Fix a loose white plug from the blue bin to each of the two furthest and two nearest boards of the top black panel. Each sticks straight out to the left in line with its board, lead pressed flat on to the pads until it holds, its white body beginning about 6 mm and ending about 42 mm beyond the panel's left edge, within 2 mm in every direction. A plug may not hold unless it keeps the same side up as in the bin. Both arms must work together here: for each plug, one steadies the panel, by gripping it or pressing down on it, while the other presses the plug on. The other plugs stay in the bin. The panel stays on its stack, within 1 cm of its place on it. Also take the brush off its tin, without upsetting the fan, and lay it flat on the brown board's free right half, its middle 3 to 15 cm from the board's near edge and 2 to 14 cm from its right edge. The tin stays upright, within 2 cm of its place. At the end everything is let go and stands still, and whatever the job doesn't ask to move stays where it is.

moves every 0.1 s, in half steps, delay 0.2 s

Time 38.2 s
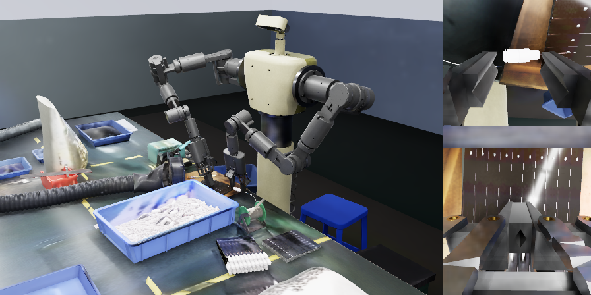C520 R487712715531592477442500419000e425604789 L517710707511593534421488560044e562658643

L498494499
hold
R500500500
L482480473499512509500
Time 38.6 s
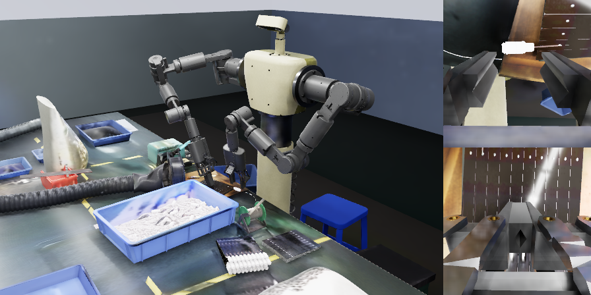C520 R487712715531592477442500419000e425604789 L516707706510593534422486561044e558656641

L460460444495524518500
L443442420493530524500
L436434409491536528500
L431432403488538528500
L430434400488540528500
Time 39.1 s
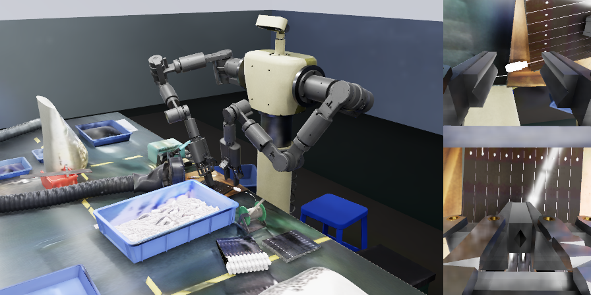C520 R487712715531592477442500419000e425604789 L506697693502596529440478577044e553650633

L426454395487542527500
L422474390484542528500
L422492387481544528500
L422504387479544527500
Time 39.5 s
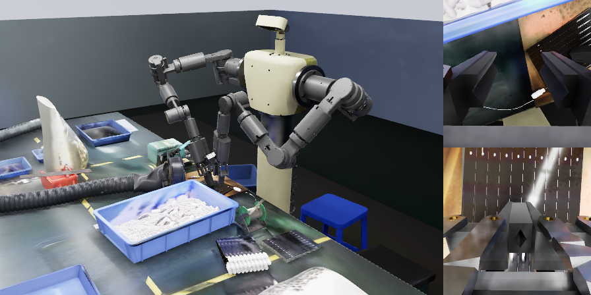C520 R487712715531592477442500419000e425604789 L491687671489597520473477594044e548641619

L425526389479542524500
L427542393480540523500e527510463
L440552409481532518500e528526483
L450556428483526515500
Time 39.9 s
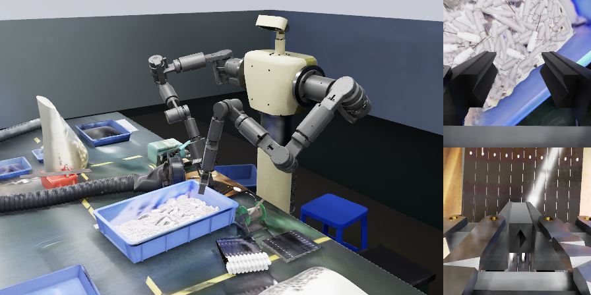C520 R487712715531592477442500419000e425604789 L475692647475596511511491599044e550637606

L468554454489518509500
L485550473495508504500e520534516
L495530489e512530522
L499510502
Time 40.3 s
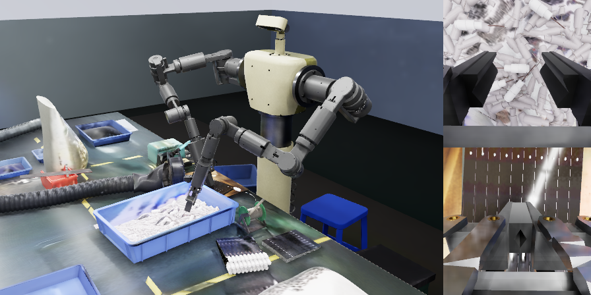C520 R487712715531592477442500419000e425604789 L467703636469595506524502597044e555641604

R500500500
hold
hold
hold
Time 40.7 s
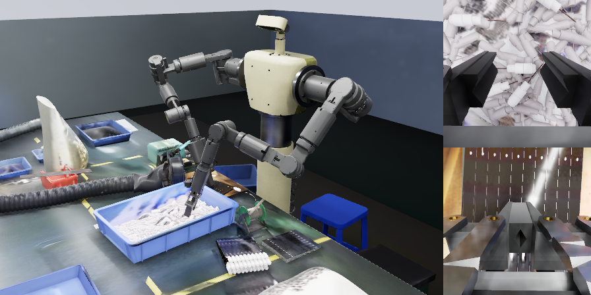C520 R487712715531592477442500419000e425604789 L467705636469595506524502597044e556644606

L501508503
L501518506
L502526504
L502528501e512526522
L500520500e509524526
L501512503
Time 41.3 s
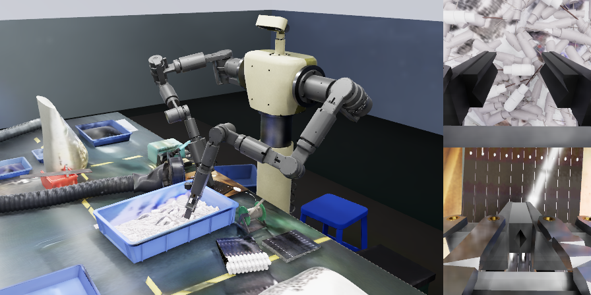C520 R487712715531592477442500419000e425604789 L467709636469595506524502597044e557645607

L500506500500500500495
L500502500500500500495
L500500500500500500495
L500500500500500500494
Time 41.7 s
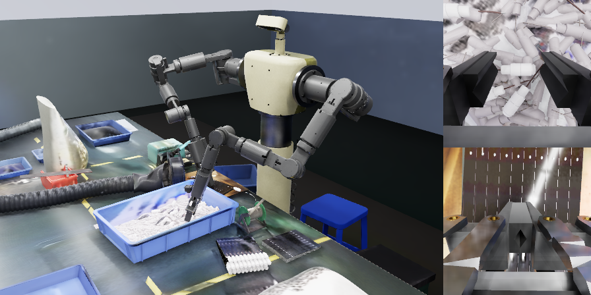C520 R487712715531592477442500419000e425604789 L467710637469595506524501597039e558648610

L500500500500500500495
L500500500500500500494
L500500500500500500494
L500500500500500500495
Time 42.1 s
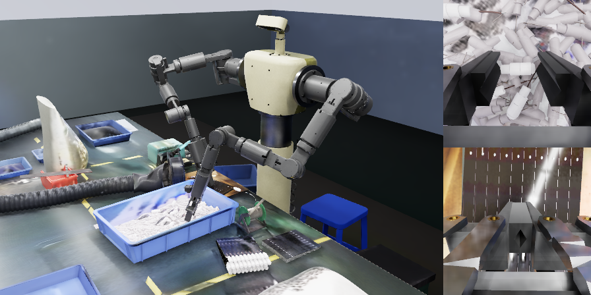C520 R487712715531592477442500419000e425604789 L467710636469595506524502597036e558648610

L500500500500500500494
L500500500500500500495
L500500500500500500495
L500500500500500500507
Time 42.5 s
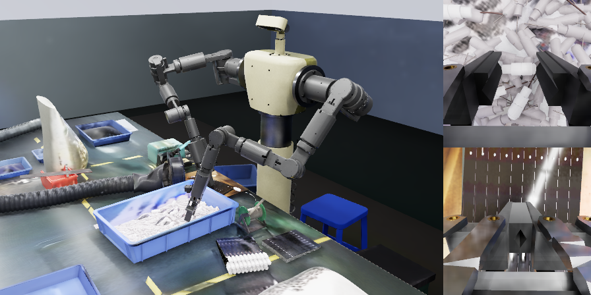C520 R487712715531592477442500419000e425604789 L467710636469595506524502597034e558648610

hold
hold
hold
L508466510498508499500
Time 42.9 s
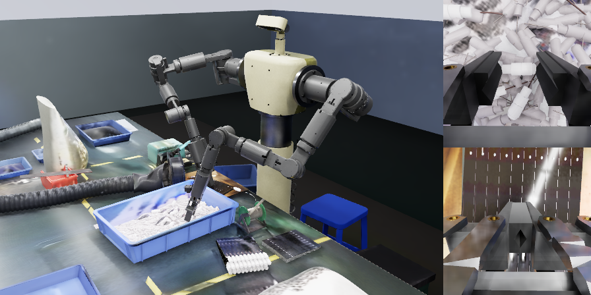C520 R487712715531592477442500419000e425604789 L467710636469595506524502597034e557647610

L516434523497518498500
L534418550496540495500
L550416572496558492500
L558426585496566492500e467472517
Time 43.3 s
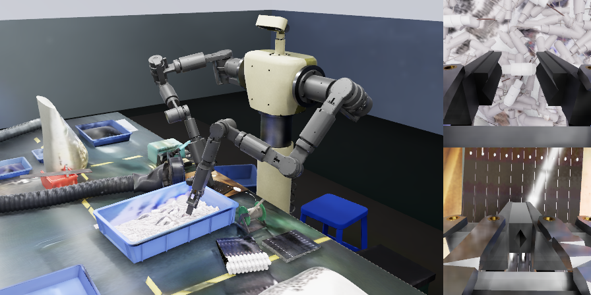C520 R487712715531592477442500419000e425604789 L473697644474596510544503590034e554643610

L564440591494572494500e469478528
L568466596499574494500
L568486596501576496500
L569502597502576497500
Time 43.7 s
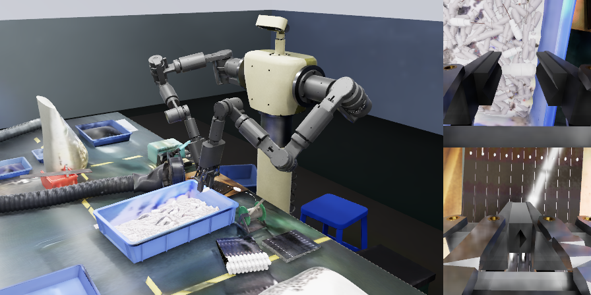C520 R487712715531592477442500419000e425604789 L484687661484597518581503559034e549639613

L568508599506574499500
L569522597509574501500e504524541
L569534597511576502500e510534550
L569542597512574503500
